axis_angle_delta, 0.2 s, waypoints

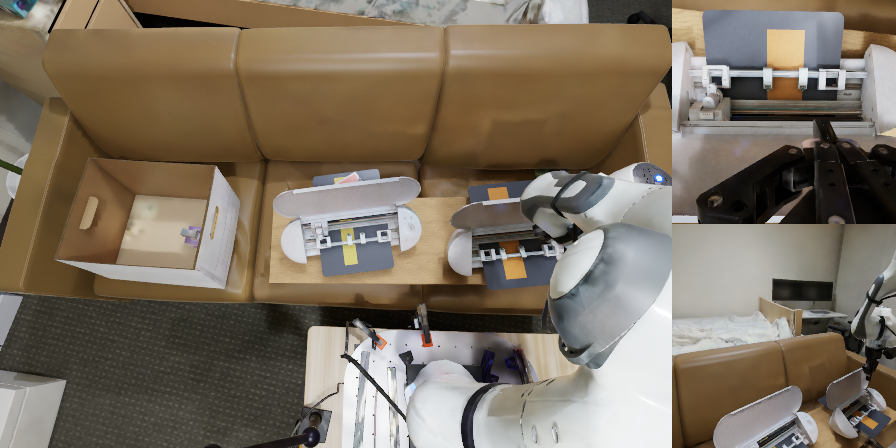R 364 -272 343, -3 1 -100, -11 99 1, 0. Camera 155 203 1242, 26 4 -96, 0 -100 -4

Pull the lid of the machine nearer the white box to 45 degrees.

position: -0.4 9.3 1.2; rotation: -0.32 -0.95 -0.02 2.0
